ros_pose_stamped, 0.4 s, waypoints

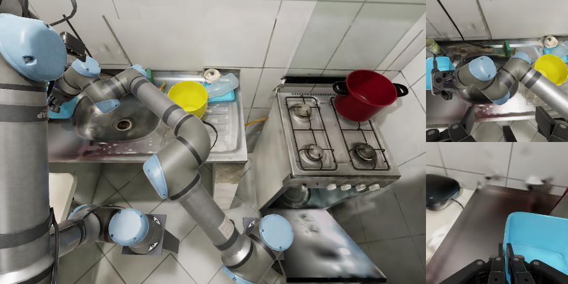R 434 650 937, -11 80 -59, 97 20 10, 6. L 353 363 1253, 44 -1 -90, -1 -100 1, 88. Camera -100 -21 1642, 49 0 -87, 3 -100 2
right_pose: {position: {x: 0.4344, y: 0.6505, z: 0.9372}, orientation: {x: -0.546, y: -0.705, z: -0.318, w: 0.322}}
right_gripper: {position: 0.0061}
left_pose: {position: {x: 0.3535, y: 0.3634, z: 1.2531}, orientation: {x: 0.974, y: -0.004, z: 0.227, w: 0.004}}
left_gripper: {position: 0.0876}

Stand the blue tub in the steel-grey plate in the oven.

right_pose: {position: {x: 0.3710, y: 0.5151, z: 0.9617}, orientation: {x: -0.565, y: -0.702, z: -0.315, w: 0.297}}
right_gripper: {position: 0.0002}
left_pose: {position: {x: 0.3536, y: 0.3634, z: 1.2530}, orientation: {x: 0.974, y: -0.004, z: 0.228, w: 0.004}}
